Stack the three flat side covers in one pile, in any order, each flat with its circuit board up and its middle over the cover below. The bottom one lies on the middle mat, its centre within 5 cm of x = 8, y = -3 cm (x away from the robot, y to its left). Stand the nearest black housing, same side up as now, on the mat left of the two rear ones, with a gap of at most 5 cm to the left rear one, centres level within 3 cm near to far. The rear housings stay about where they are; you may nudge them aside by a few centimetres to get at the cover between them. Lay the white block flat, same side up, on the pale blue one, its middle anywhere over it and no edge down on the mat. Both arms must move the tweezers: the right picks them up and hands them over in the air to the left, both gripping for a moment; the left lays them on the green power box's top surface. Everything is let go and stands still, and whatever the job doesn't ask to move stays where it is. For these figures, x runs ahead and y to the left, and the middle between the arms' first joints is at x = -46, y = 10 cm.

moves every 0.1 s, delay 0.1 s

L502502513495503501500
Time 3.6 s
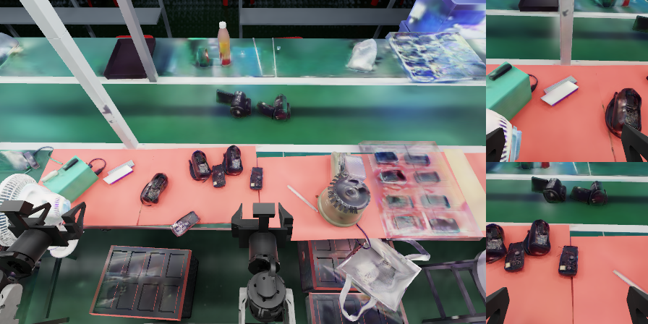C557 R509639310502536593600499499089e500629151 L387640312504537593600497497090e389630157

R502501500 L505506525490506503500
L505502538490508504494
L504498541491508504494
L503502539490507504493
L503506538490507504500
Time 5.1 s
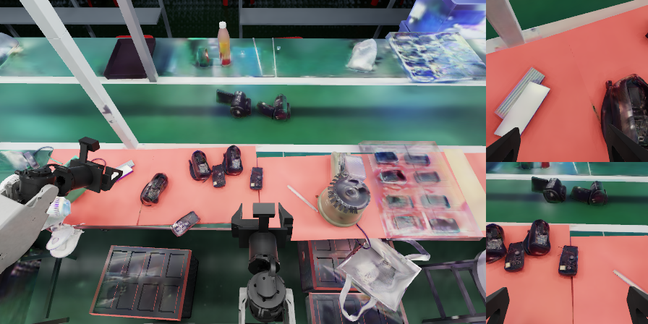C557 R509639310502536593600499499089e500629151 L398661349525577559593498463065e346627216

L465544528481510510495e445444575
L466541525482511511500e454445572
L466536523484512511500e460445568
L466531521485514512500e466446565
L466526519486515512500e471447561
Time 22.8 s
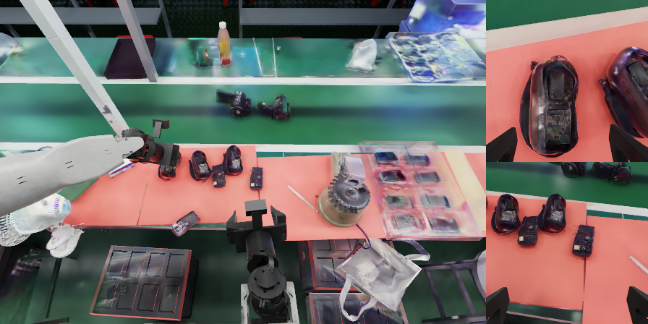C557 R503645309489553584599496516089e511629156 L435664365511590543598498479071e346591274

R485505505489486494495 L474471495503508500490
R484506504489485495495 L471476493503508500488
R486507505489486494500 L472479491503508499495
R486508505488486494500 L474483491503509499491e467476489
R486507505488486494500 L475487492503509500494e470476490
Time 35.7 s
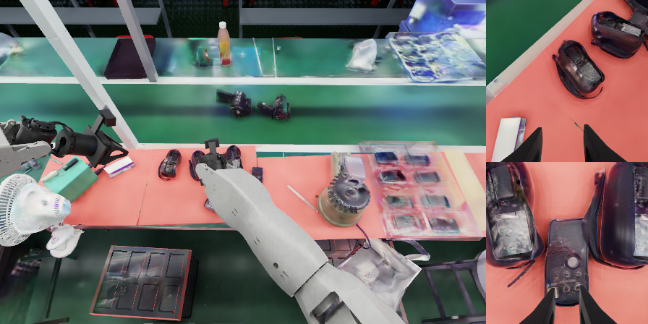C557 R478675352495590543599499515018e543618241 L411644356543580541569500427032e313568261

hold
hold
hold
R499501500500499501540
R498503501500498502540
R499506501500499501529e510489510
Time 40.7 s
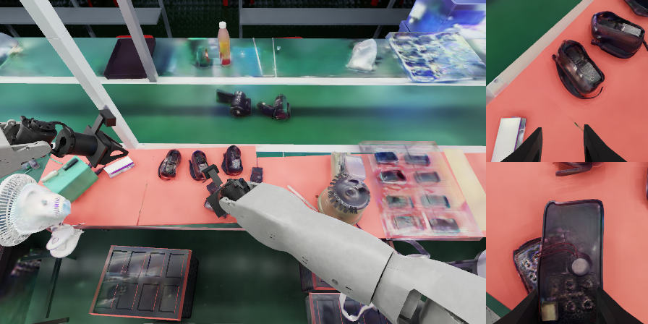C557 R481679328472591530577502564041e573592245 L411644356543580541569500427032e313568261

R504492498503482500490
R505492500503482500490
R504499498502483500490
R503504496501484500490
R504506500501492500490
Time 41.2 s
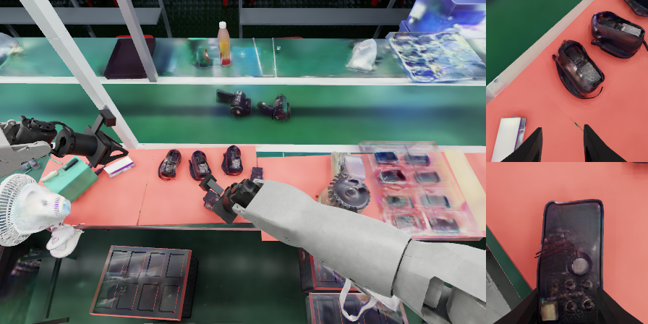C557 R482680323463590521552501585041e577583248 L411644356543580541569500427032e313568261

R502506502
R500506503
R499508501
R498505501500499500514e497508497
R496501501500499500509e497508497
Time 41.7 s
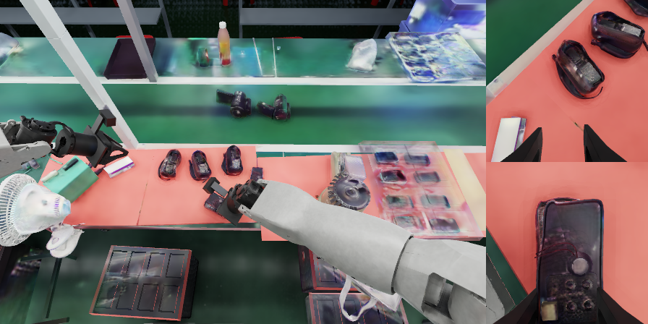C557 R485682326463590523551499586042e577583248 L411644356543580541569500427032e313568261

R496501498500500501510
R497501496
R498496497499499500508
R498490499500499500507
R497482500
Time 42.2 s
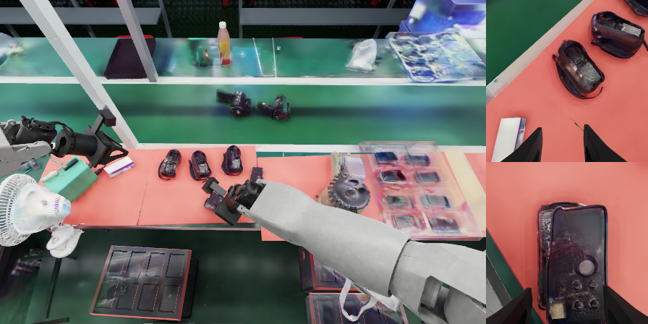C557 R483681324463590522551500586056e577584247 L411644356543580541569500427032e313568261

R499477499
R499482502
R499491504
R500498501
hold
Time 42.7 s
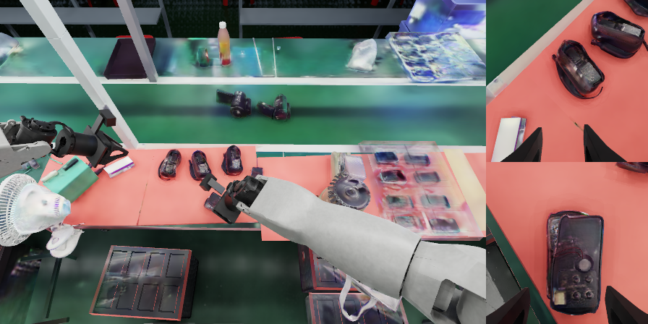C557 R483675324462590522551500586057e578582247 L411644356543580541569500427032e313568261

hold
R507495508499504500500
R515491516499509500500
R523492524500513500500
R528497526501516499500
R529502525500517499500
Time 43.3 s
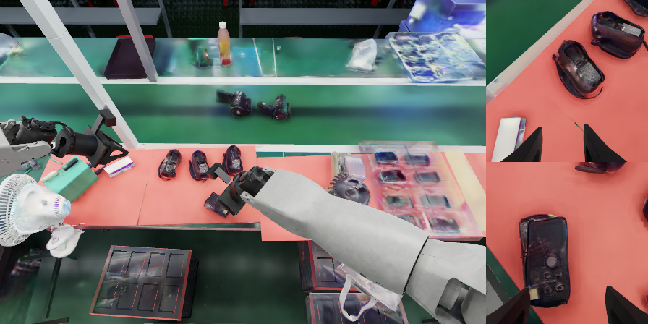C557 R490670334466590529564499577057e579582246 L411644356543580541569500427032e313568261

R527506519499516500500
R524507516498516500505
R521506516499516500505e498502500
R517504515500516500505e497502502
R514503514500515500500
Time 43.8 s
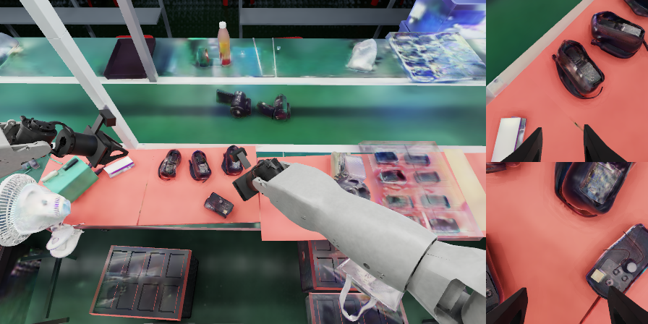C557 R503674342477591535584500554062e579584244 L411644356543580541569500427032e313568261

R510501513500516500500
R506501512500516501500
R502506504499515501500
R502509500499515501500
R502507501499516501500
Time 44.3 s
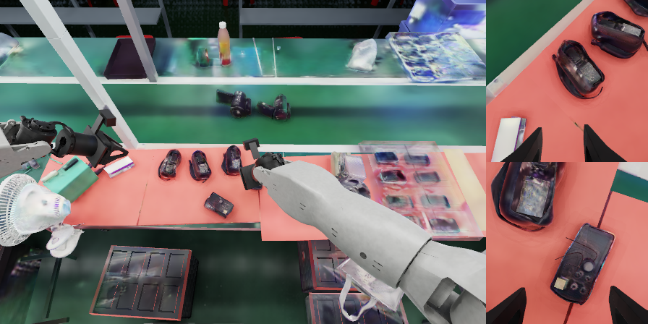C557 R509673349488590542596499528063e576587244 L411644356543580541569500427032e313568261

R501504503499516501500e493508502
R501503504500515501500e492507503
R501501505500515501500
R502502505500516500500
R501503505500516500500
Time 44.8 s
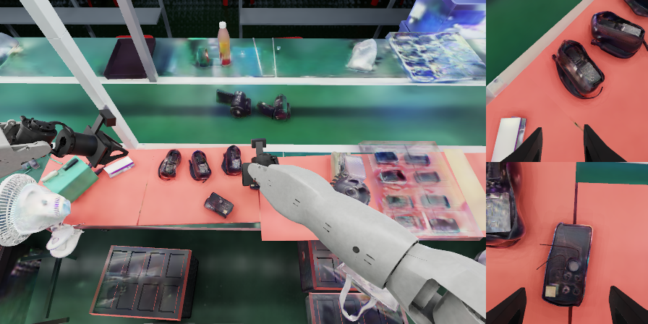C557 R512672352501590544600500499063e573591244 L411644356543580541569500427032e313568261

R497505500500509501500
R495504498
R497502499
R498500501
hold
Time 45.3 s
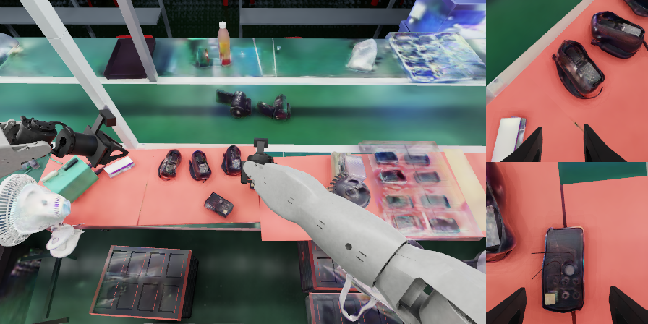C557 R512674352504590543600500491063e570594245 L411644356543580541569500427032e313568261

R498509506
R497519512500499500500
R496524511
R493523506
R495518503
R497512502
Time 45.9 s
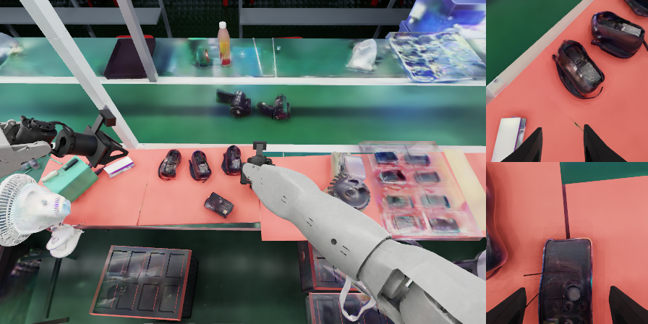C557 R511683355503590543600501491063e567597247 L411644356543580541569500427032e313568261

R499509501
R499509500
R499507499500499500464
R498504498500499500464
R498502499500499500477
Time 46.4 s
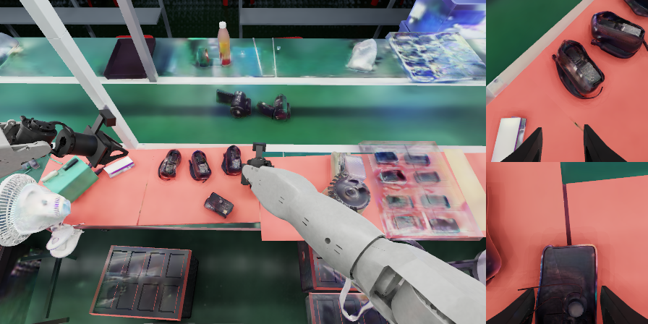C557 R511686356503590544600501491044e565598248 L411644356543580541569500427032e313568261

R499501499500499500484
R499497499500500500484
R499493499500500499484
R499486499
R499480500
R502484501
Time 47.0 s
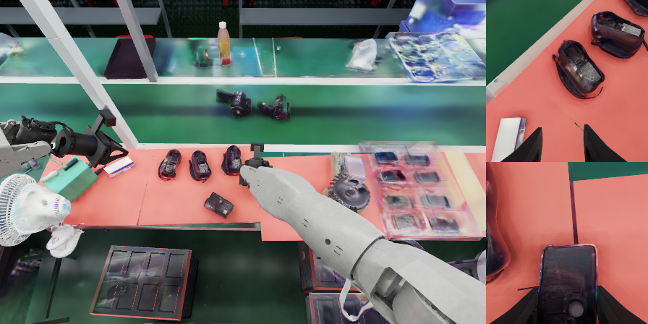C557 R509683354503590543600500492044e565597247 L411644356543580541569500427032e313568261

R503492502
R502498500
hold
hold
R499489499
R499479499
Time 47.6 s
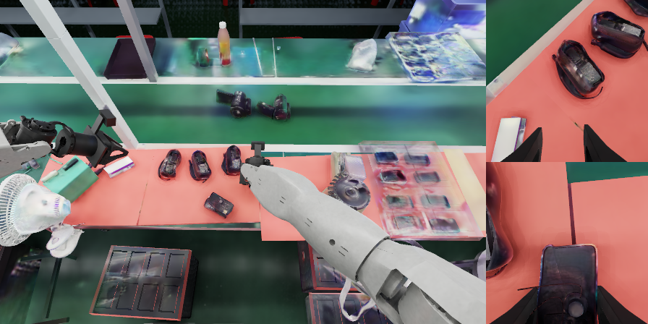C557 R510681354504590543600500492044e567596247 L411644356543580541569500427032e313568261

R494475497500497501490
R491475495501496500490
R486482491501489500490
R482487487500483500490
R482491486500481500490
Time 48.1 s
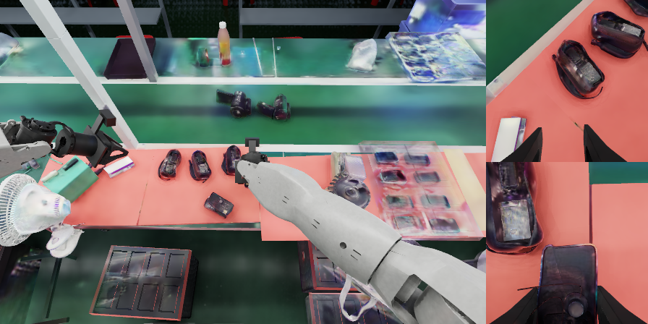C557 R503672349496591542600501506044e571593246 L411644356543580541569500427032e313568261

R484493486501482500490
R482494487501481500490
R482496486500481499490
R482496487501482499490
R481495488501481500490
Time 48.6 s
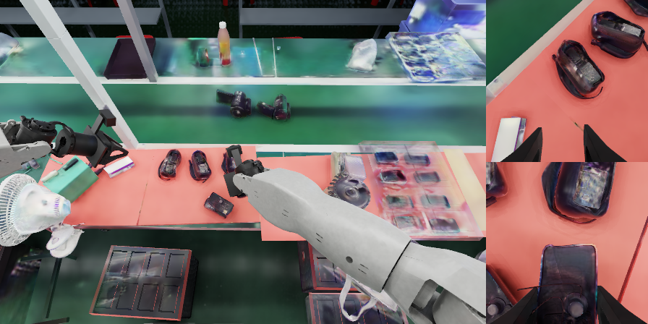C557 R493671341483591539592501539044e574588246 L411644356543580541569500427032e313568261

R481496487501481500490e505483510
R482495488501482500490e504482512
R482492491502481500490
R481491493502481500490
R482497491501482500490
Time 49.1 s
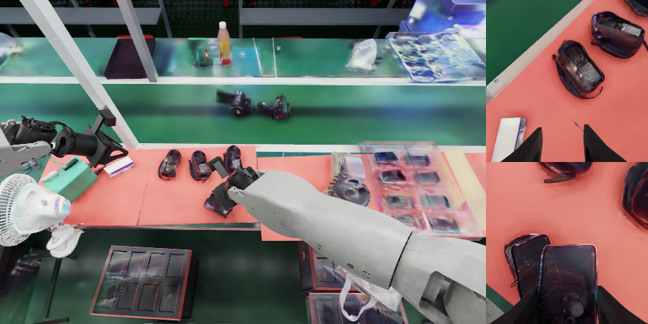C557 R484671333470591530573501568044e575583250 L411644356543580541569500427032e313568261

R480502488501482500490
R484508491501482500490
R485510495501482501490
R493509502501490500490
R498506506
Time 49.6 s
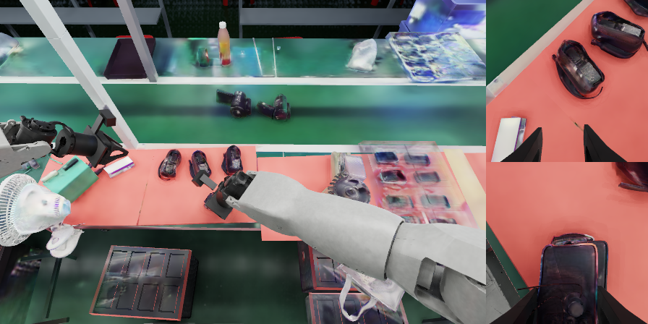C557 R477677327463591520551502586044e574581254 L411644356543580541569500427032e313568261

R498507504e496512495
R498508502e496514493
R498507499500500500514
R499511491498499500509
R498504495499499500510
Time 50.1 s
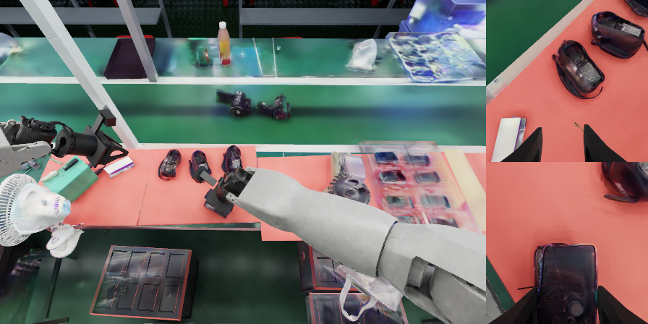C557 R477678329463590522551500586052e573583254 L411644356543580541569500427032e313568261

hold
R499494500500500500508
R499490500500500500507
R499482500
R500477501
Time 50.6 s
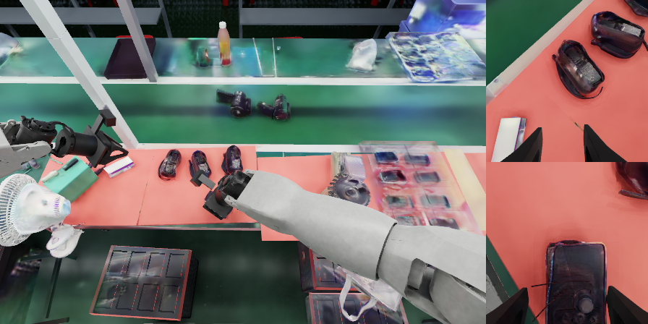C557 R476676327463591520550501587060e573582254 L411644356543580541569500427032e313568261

R501483502
R501491504
R501498502
hold
hold
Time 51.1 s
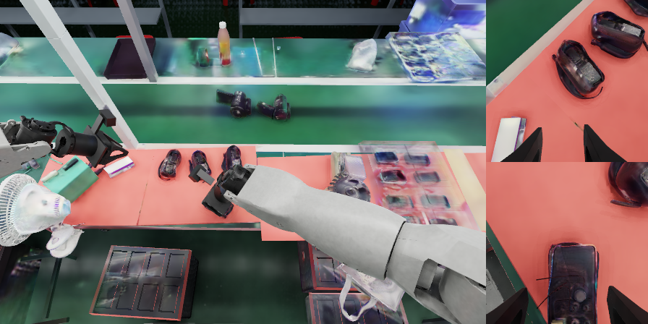C557 R476671329463590521550501586060e575580253 L411644356543580541569500427032e313568261

R513497502499501499500
R525493506498501498500
R536492510497502496496
R538491514498503495500
R538494515498504495494
R537497512497503495500
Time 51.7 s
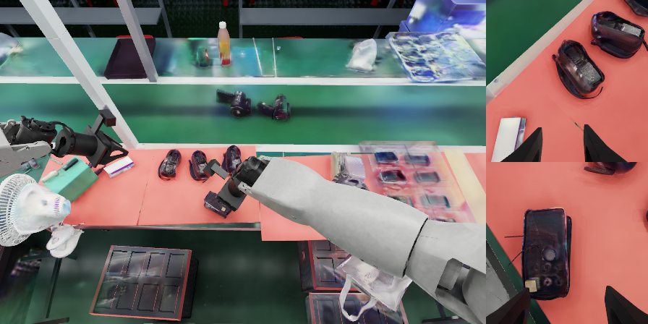C557 R492668332469594517554503584054e579575252 L411644356543580541569500427032e313568261

R538500511497503494500
R538500513497503494500
R537500514497503495494
R537500514497504495494
R537501514497504495494
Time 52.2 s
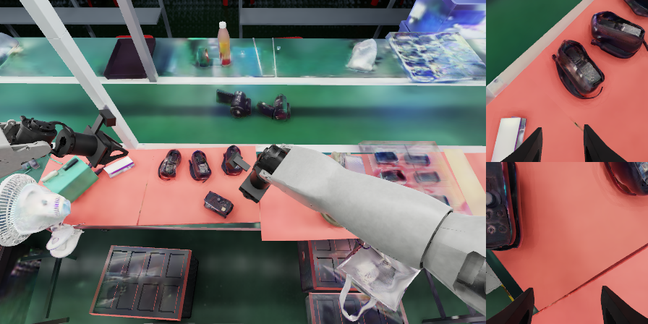C557 R508669336477597512558504581047e581571252 L411644356543580541569500427032e313568261

R537502513497503495500e501499499
R537503513497503494500e501500499
R536504511497503494500
R536507508496503495494
R535508507496503495494
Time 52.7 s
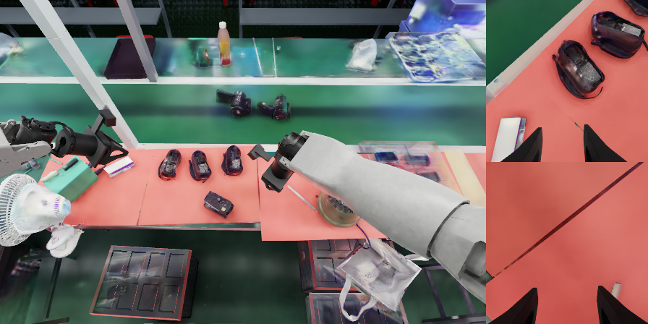C557 R525671340486599507562503578042e581570252 L411644356543580541569500427032e313568261

R532508507497503495494
R527506508498503495500
R521507505497503495500e496507502
R516508502496502495500e494509502
R510510500497503496500
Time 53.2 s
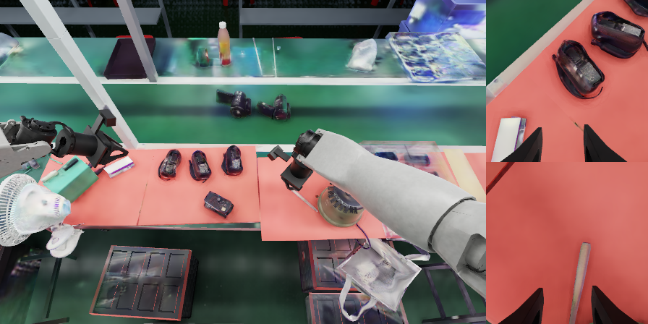C557 R540673344496600503567501574036e581570253 L411644356543580541569500427032e313568261

R509514494495503495500
R507513494495502495500
R505508498496502495500
R503506499497502495500
R502503502497503495500
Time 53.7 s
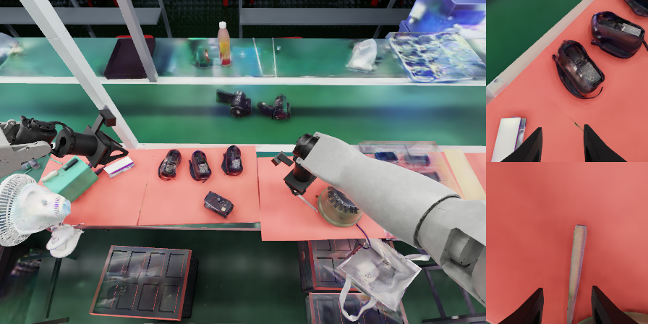C557 R544683336505600492570503571036e578570256 L411644356543580541569500427032e313568261

R501494512500502497500
R501491516
R503498509
R505504501
R504505497
